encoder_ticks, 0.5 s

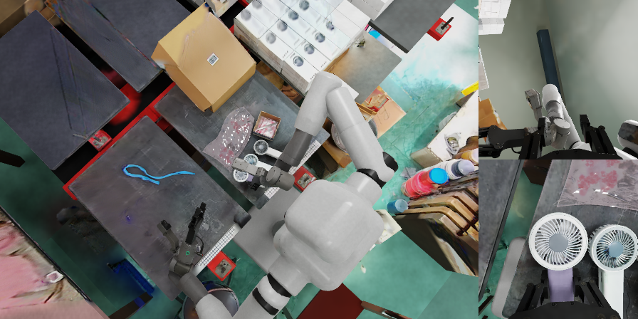R joints 87 25 -118 -127 138 -4 -69, 280 -18 50, 35 14 -93, 35 -94 -1, 28. L joints 11 44 11 -81 -94 60 -75, 333 202 187, 33 -82 47, -11 46 88, 44. Camera 177 160 1357, 15 -15 -98, -74 -68 0
3040,2328,706,600,3623,1999,1268,28,2170,2554,2170,1123,980,2735,1197,44

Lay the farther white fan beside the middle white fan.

3008,2312,676,630,3584,1985,1288,15,2170,2554,2170,1123,980,2735,1197,44
